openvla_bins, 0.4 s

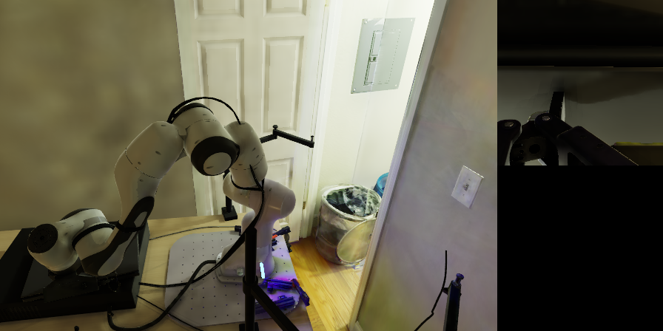R -529 350 1037, -14 52 84, -95 16 -26, 83. Camera 954, 0 -86 -52

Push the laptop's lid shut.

128 130 129 128 128 128 254
